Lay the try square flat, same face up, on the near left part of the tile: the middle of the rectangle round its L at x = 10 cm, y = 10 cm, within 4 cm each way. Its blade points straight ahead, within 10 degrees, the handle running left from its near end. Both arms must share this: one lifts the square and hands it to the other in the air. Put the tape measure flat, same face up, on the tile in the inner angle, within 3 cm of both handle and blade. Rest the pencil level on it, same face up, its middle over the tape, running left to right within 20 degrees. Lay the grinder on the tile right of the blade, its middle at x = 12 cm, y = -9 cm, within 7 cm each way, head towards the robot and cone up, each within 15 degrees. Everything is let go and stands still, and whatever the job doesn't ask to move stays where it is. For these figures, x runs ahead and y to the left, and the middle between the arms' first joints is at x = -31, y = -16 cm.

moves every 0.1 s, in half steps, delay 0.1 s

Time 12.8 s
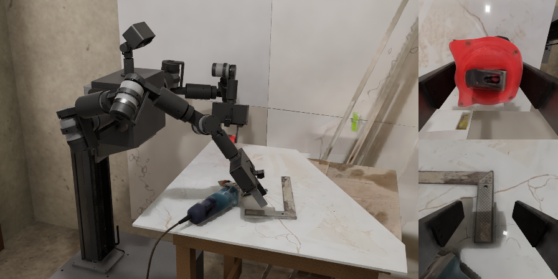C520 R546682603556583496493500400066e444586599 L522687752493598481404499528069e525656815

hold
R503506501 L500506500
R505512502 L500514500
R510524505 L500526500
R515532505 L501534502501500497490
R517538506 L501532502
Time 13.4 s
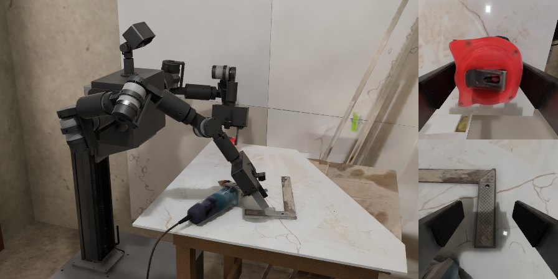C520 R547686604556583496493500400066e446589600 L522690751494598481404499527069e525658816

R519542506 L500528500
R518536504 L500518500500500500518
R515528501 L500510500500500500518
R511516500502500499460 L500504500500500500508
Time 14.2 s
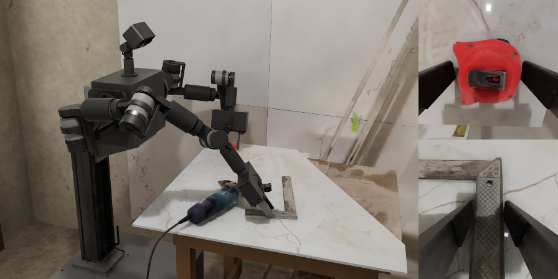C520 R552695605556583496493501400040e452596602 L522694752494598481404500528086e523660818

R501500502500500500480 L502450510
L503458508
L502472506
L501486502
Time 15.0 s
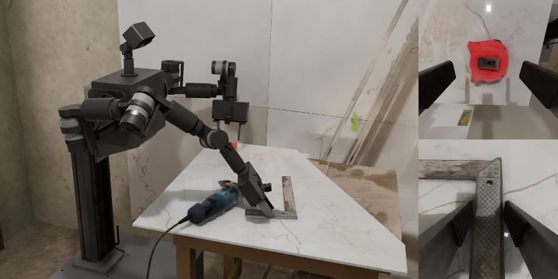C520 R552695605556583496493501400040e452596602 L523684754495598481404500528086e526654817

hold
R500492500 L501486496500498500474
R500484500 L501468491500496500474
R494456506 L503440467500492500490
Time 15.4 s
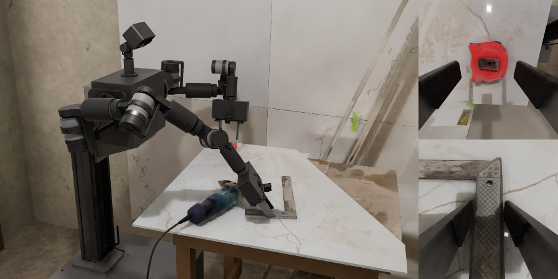C520 R552695605556583496493501400040e451595602 L523682753495598481404500526067e527652815

R488432515 L506418447500488500500
R475414537499496498490 L508414418500486500500e517404430
R462406554499494498490 L510420398500484500500e508398423
R450420574500492500490 L511434383499482498500
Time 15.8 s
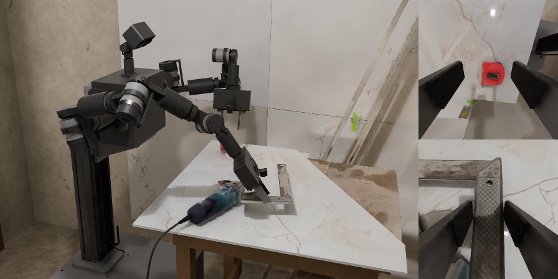C520 R548681610556583497495500400040e446586603 L524666740496598481401499517062e529638802

R439438588500492500490 L508450376499482498500
R429460598499492498490 L508474371500484500500
R428474601497492499490 L510492369500484500500
R427492603498490501490 L506520389499484498500
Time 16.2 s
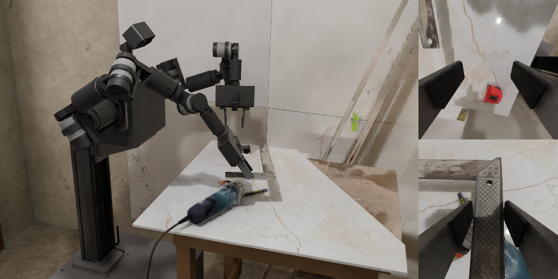C520 R534670630556583501500501400040e436571613 L527658713498598480400499503062e525624782

R426502606499492498490 L506540404499486498500
R432516593497492499490 L503542439500490500500
R442522581497492499490e469482603 L501534468500494500500
R460522555 L500518487
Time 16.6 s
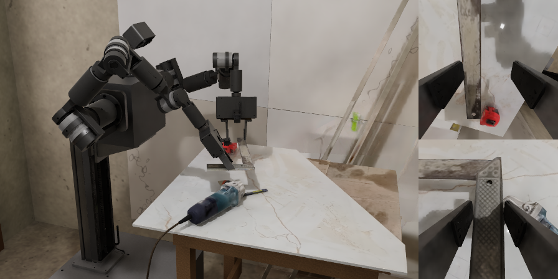C520 R519672651556583503505501400040e428563632 L528665696501598479400500494062e519622770

R476518534 L499504496e494514489
R490510514 Le495512491
R498502505
hold
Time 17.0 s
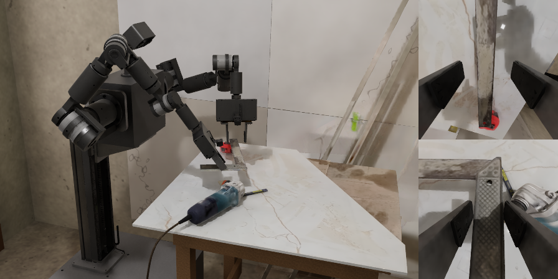C520 R514675657556583504507500400040e425563644 L528666695501598479400500493062e518625768

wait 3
L502510499
L503518497
L504534492
L505548490
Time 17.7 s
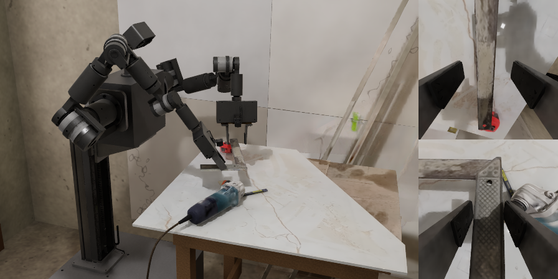C520 R514675657556583504507500400040e425563644 L528669695501598479400499493062e518626768

L503548490
L501544491
L501528496499502498460e494532496
L501516497499502498460e494526496
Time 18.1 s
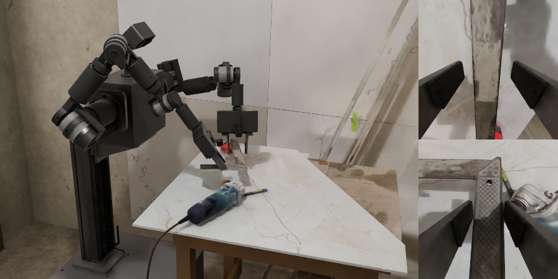C520 R514675657556583504507500400040e425563644 L529678693501598479400500493051e518632768

L499508498500500500476
L500502500500500500480
L500500500500500500480
L500500500500500500480
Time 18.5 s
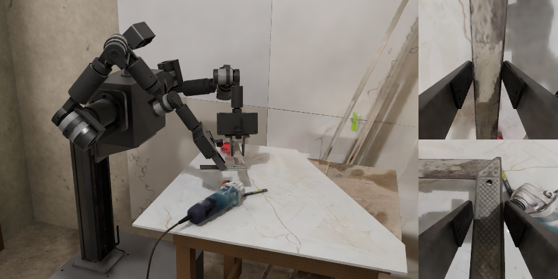C520 R514675656556583503507499400040e425563644 L529679692502598478400500493037e518634767

R500500500500500500527
R500500500500500500527
R496492499498498501514
R489484500
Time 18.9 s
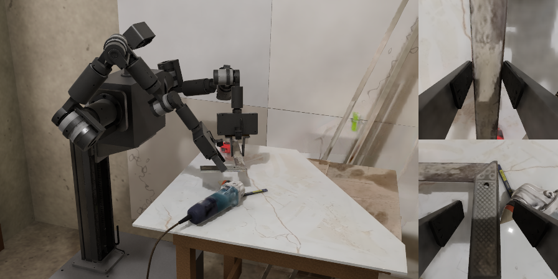C520 R514675657556583503506500400066e425562643 L529680693502598480400500494037e518635767

R481470494505508502500 L502500510500508500490
R473460491510514505500 L502500518500514500490
R477460477523534511515 L503502533501532502490
R479462465534552517515 L505504543501550502490
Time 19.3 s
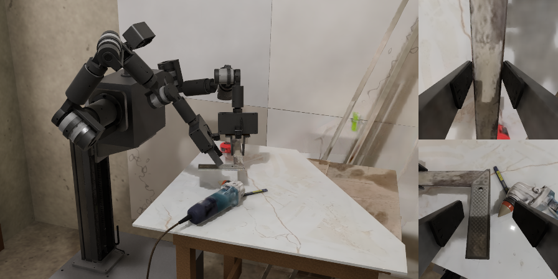C520 R510668655554584503497506400071e421560633 L529680696500598479400501504037e519635770

R489474451542566521505 L506504545498562501490
R496486442544574522500 L504504545500570500490e511508524
R501496438541576525500 L504506545501572502490e507506512
R503498439539578526500 L505506543501574502490
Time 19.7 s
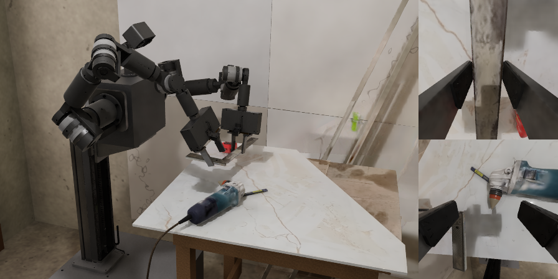C520 R508663644543590505448529420081e421561617 L530680705490598482414500551037e522636776

R503504439536580527500 L505504543500572500490
R506506440533580526500 L503504544500572500490
R508510440529582528500 L505506543500574500490
R507514438525582529500 L505506543500572500490e498502494
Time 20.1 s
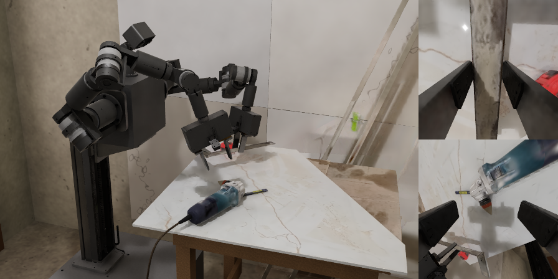C520 R510663632529595509408530474081e427565610 L531682714481598490456501590037e523635778

R507520442523582528500 L505508543502572499490e495506493
R510522445519582529500 L503510544502574499490
R509528454517574528500 L503510544500564500490
R506534464513568525500e548550487 L504510541500554500490
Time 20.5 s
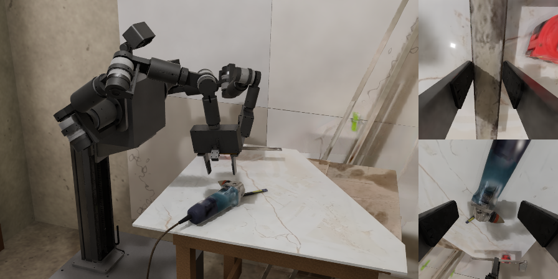C520 R512666619515598511408509538081e436572609 L532684723479598501509501600037e523635777

R503528478507548519500e532540484 L505510530502538499490e498516501
R500520489504528511500 L503508520502522499490e496518495
R501510496502512506500 L499506509501508502490
hold
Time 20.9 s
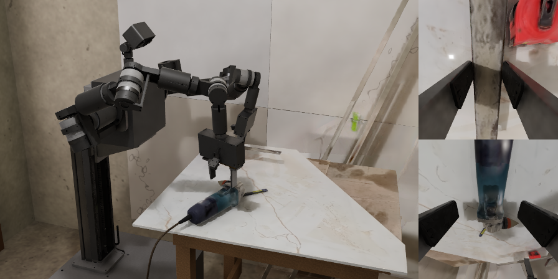C520 R512671615507599513424496565081e443579607 L533685729480598507534500594037e524637779

hold
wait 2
L503506501
L503514503
L503532503499502498490
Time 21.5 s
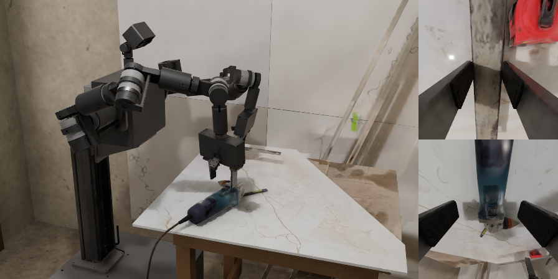C520 R512671615506599513425496566081e443580607 L533686729479598507534501594037e524638779

L503546503
L501546504
L501540502e490536497
L500526500500500500517e488530491
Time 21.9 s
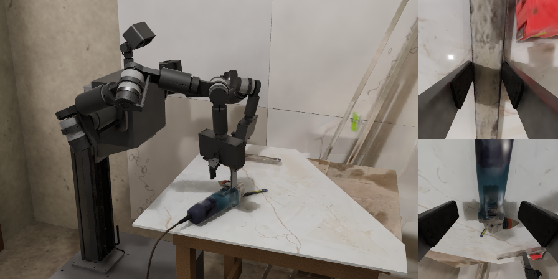C520 R512671615506599513425496565081e443580607 L534695729480598507534500594037e524643781

L498516501502500499517
L500506500500500500507
hold
hold
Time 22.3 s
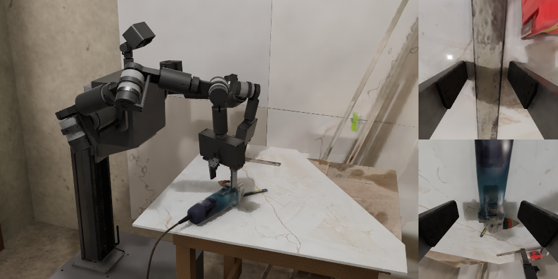C520 R512671615506599513425496565081e443580607 L533697730481598507535500594053e522647780

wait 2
R499506504 L502490499
R498512507 L504482499
R500524511 L508466497
R501536515 L509456497
R501544515e509516488 L508462497
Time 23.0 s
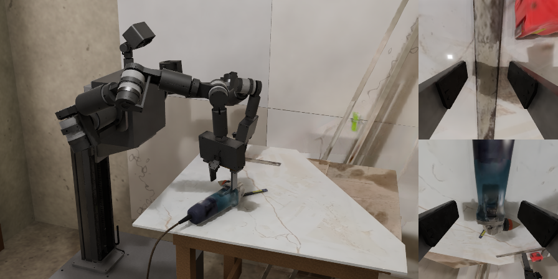C520 R513675616507599513424496565081e444580607 L535693729480598507534500594053e523644779

R500548513e510518486 L504472499
R502548510 L502486499
R503546508
R502538506
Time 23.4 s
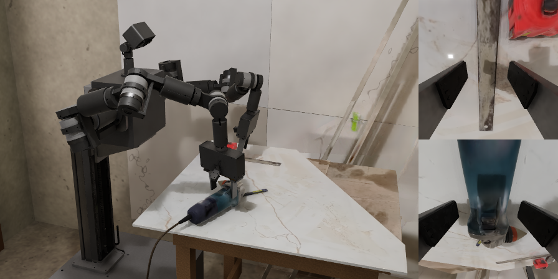C520 R513685619507599514424496565081e446584606 L535688729481598507534500594053e523640778

R501532504
R501520502
R501512502
R501504502500500500460
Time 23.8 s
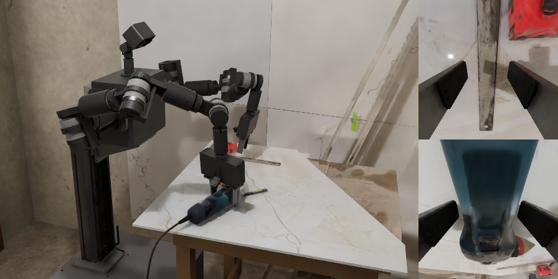C520 R513690620507599514424496565081e448586606 L535688729481598507534500594053e523640778

R500500500500500500460
R500500500500500500479
R500500500500500500480
R500500500500500500480
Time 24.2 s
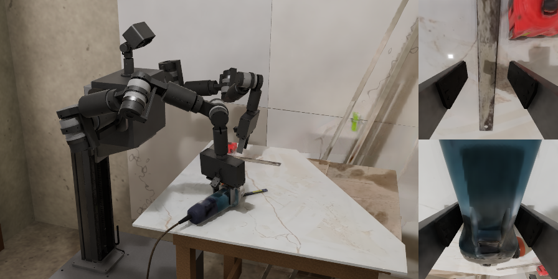C520 R513691620507599514424496565060e448586606 L535688729481598507534500594053e523640778

hold
R500494500
R500486500
R501478515
R502470529
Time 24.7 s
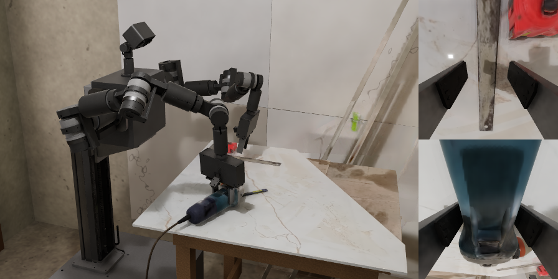C520 R512690620505599513424495565060e448586607 L535688729481598507534500594053e523640778

R506472557
R507478576
R506486592
R508492597
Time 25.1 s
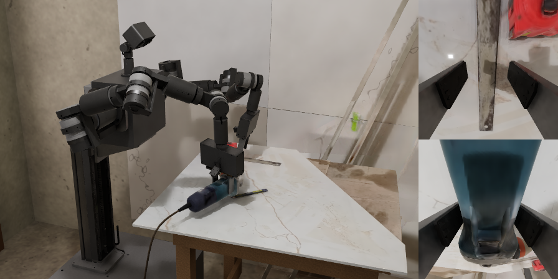C520 R513686633505599513424495565060e448584614 L535688729481598507534500594053e523640778

R507496602
R507498602
R507500602e516514550
R507502602e517518547
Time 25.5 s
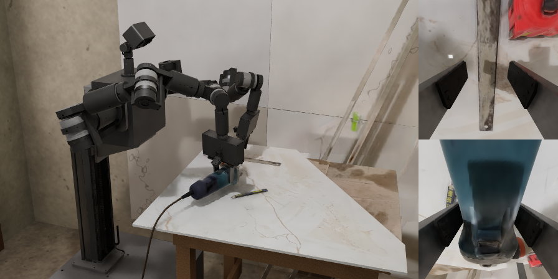C520 R514685654505599513424495565060e451584627 L535688729481598507534500594053e523640778

R506504593
R507506583
R504508558
R502506535500498500490
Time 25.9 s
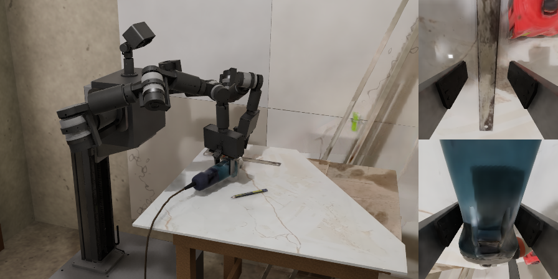C520 R515686672505599513424495564060e454588636 L535688729481598507534500594053e523640778

R502502516
R502500506
Re501500491
hold
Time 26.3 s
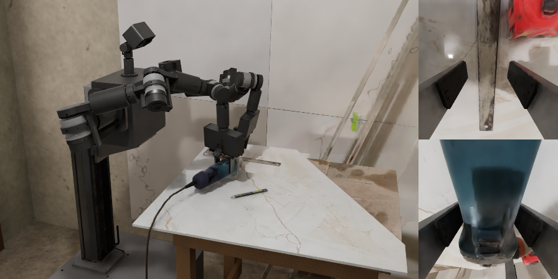C520 R515687676505599513423495564060e454589639 L535688729481598507534500594053e523640778

hold
hold
hold
hold
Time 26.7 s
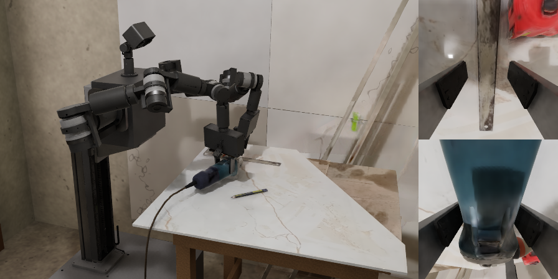C520 R516687675505599513423495564060e455590639 L535688729481598507534500594053e523640778

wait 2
R500502500
R500504500
R500510500
R500514500
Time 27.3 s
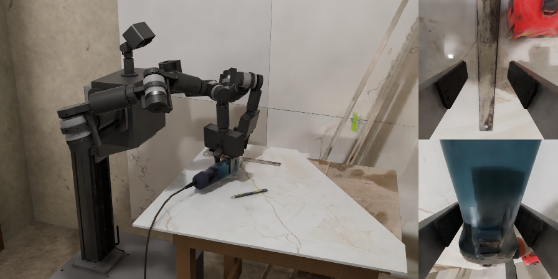C520 R516687676505599513423495564060e455590638 L535688729481598507534500594053e523640778

R500516500
R500516500e506508483
R498512501e508508480
R500508500
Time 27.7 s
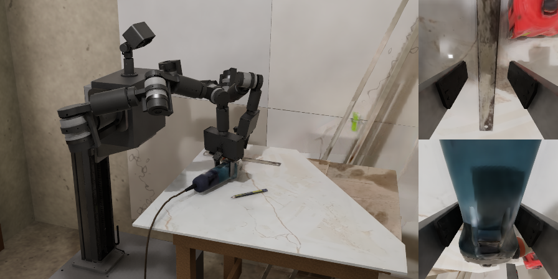C520 R515690676505599513423495564060e456592637 L535688729481598507534500594053e523640778

R500502500502500499523
R500502500502500499523
R500500500500500500511
hold
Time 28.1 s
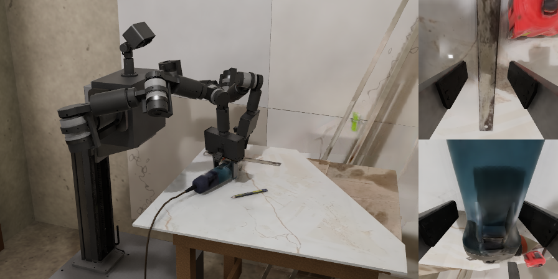C520 R516690676506599514424495565082e456592635 L535688729481598507534500594053e523640778

R497492499
R497484499e499496485
R498466494499498498500e494488483
R497450491
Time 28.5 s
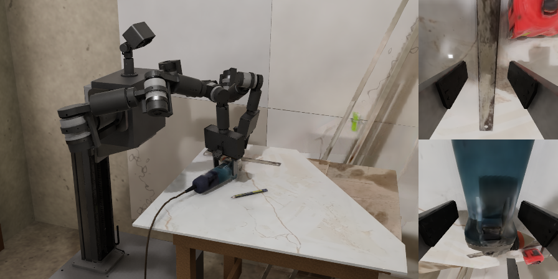C520 R516687675506599514424496565082e456590634 L535688729481598507534500594053e523640778

R498438488501484496500
R498434488498472490500
R499438481496452482460
R502444476496432476460
